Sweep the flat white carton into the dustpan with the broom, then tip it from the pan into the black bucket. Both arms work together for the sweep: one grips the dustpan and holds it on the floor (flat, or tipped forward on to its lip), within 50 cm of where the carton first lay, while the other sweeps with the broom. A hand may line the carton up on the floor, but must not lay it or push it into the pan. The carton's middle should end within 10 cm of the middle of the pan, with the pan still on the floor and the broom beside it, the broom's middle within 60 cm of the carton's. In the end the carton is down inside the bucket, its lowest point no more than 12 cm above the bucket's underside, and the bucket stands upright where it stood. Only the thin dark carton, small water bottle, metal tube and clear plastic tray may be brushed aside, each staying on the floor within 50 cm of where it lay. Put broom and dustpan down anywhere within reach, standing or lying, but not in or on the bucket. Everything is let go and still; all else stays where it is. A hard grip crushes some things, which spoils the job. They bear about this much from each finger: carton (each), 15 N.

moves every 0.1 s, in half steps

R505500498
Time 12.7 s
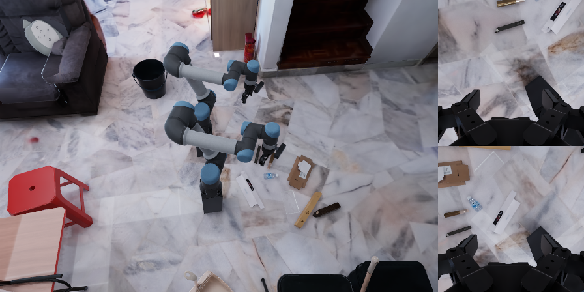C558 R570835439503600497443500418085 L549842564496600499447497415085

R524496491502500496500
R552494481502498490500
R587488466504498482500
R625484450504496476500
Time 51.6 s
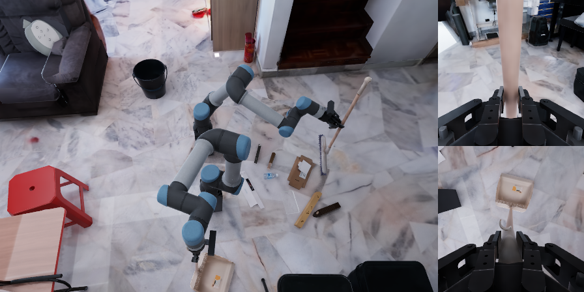C558 R479802308500600500492500400023 L683810485588543479475504403018

R504490526500492500490
R503490523500492500490
R504490521500494500490
R503490519499494502490
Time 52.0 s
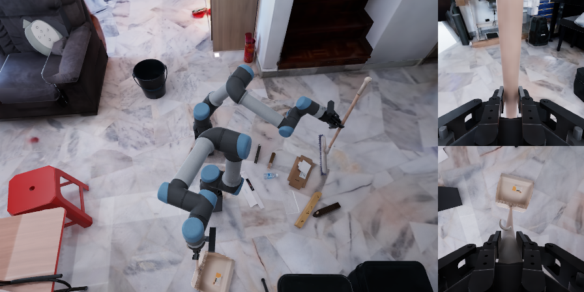C558 R479801310500600501496501400023 L683810485588543479475504403018

R503490519
R504492517497496501490
R502492516498496499490
R503492514
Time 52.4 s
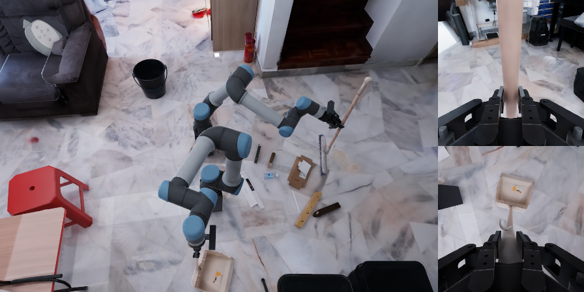C558 R479801312500600500498500400023 L683810485588543479475504403018

R503492512498496499490
R503492512
R503492512499496502490
R503492512
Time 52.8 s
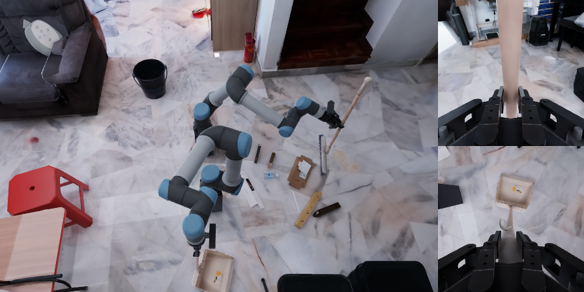C558 R479801313500600500499500400023 L683810485588543479475504403018

R503492512499496502490
R503492512
R503492512
R503492512500496500490
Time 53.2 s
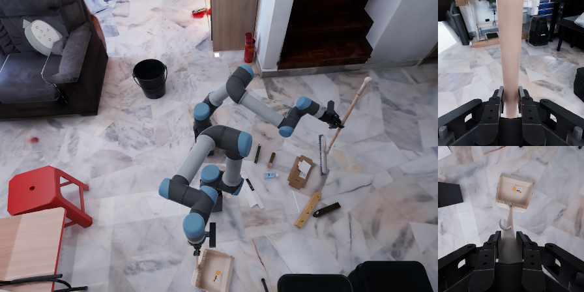C558 R479801314500600500501500400023 L683810485588543479475504403018

R503492512
R503492512
R502492510
R503494508
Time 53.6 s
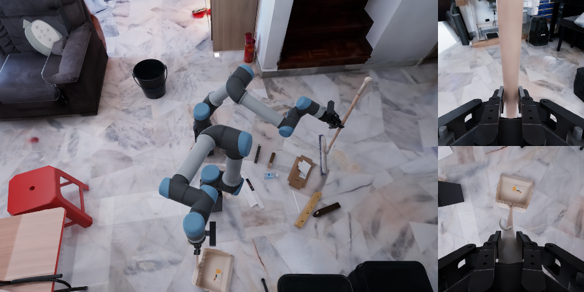C558 R479801315500600501502501400023 L683810485588543479475504403018

R502494505
R502494505
R502494505
R503496503
hold
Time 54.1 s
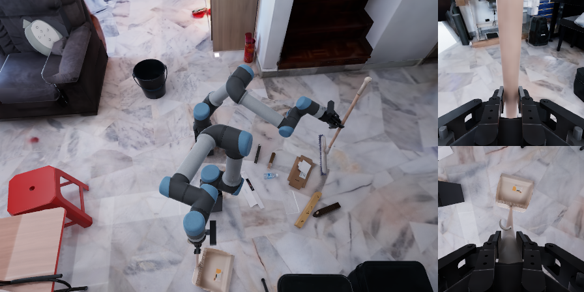C558 R479800315500600500502500400023 L683810485588543479475504403018

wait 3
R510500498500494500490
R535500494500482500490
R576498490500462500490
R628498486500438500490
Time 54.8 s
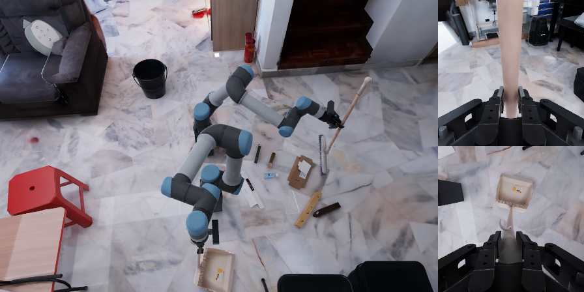C558 R483800315500600500509500400023 L683810485588543479475504403018

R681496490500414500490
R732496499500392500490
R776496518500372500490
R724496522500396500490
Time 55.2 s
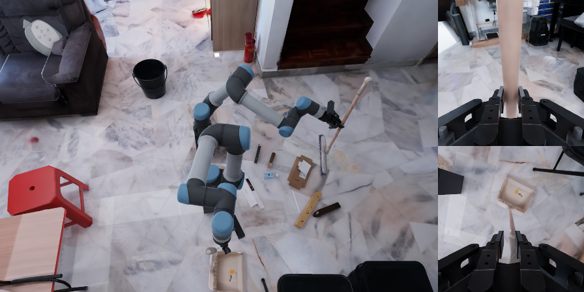C558 R509799315500600500548500412014 L683810485588543479475504403018

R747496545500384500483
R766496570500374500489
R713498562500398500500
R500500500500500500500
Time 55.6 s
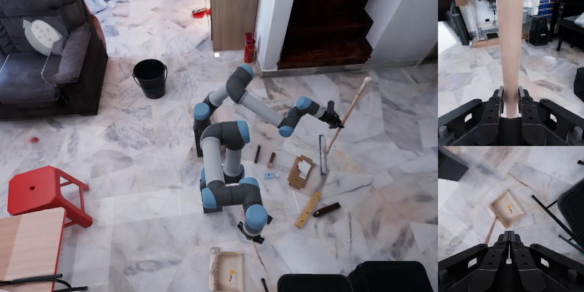C558 R537798321500600499582500443001 L683810485588543479475504403018

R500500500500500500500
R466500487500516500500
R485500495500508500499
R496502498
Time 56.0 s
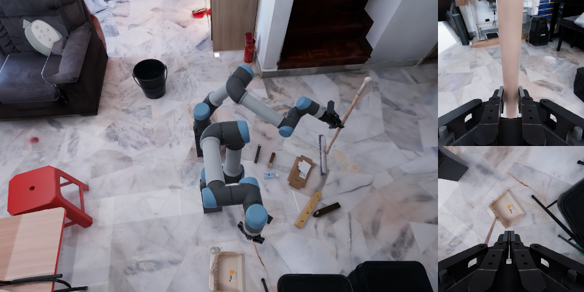C558 R535798320500600499580500440001 L683810485588543479475504403018

hold
hold
R489498495500506500540
R478496490500514500540
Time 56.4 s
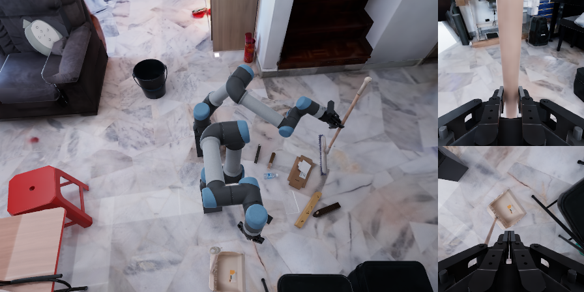C558 R534798320500600499579500439001 L683810485588543479475504403018

R466492487500520500540
R461490485500524500540
R464490487500522500540
R463490486500522500540
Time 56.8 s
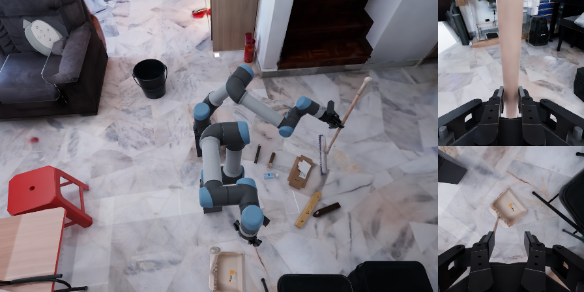C558 R530797319500600499574500432041 L683810485588543479475504403018

R463488486500524500540
R459488484500524500540
R457488483502526501532
R463490486502522501517
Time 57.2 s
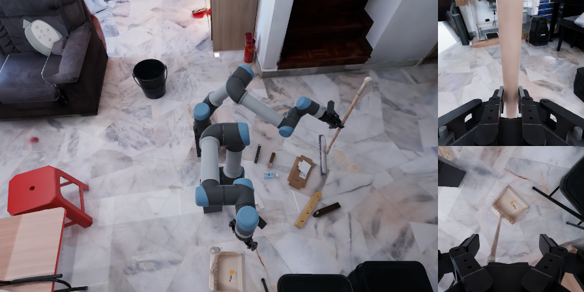C558 R526796317500600499567499425081 L683810485588543479475504403018

R461492485502522501505
R461490485500524500500
R457490483500526500500
R455490483500528500500
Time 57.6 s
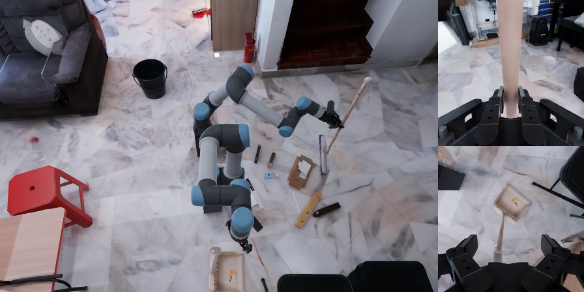C558 R521794316500600499559500419085 L683810485588543479475504403018

R463492486500522500500
R463492486503522499500
R461492485503524499500
R459490484503526499500
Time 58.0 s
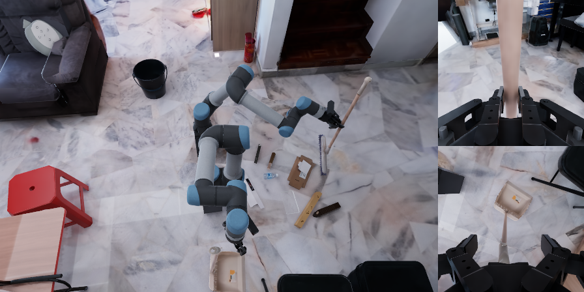C558 R516793314500600500551500414085 L683810485588543479475504403018

R456490481500526500500
R463490484500522500500
R463492484500522500500
R465492485500520500500
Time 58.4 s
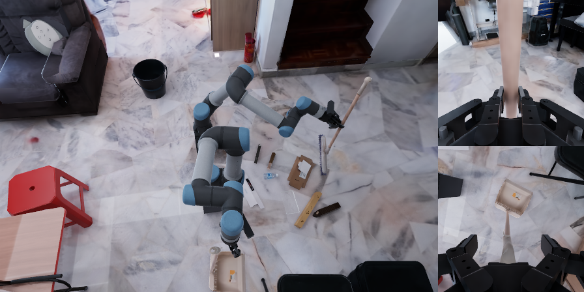C558 R512792313500600499542500409085 L683810485588543479475504403018

R465492485500520500500
R467492486502520501500
R469494486502520501500
R473494488502518501500
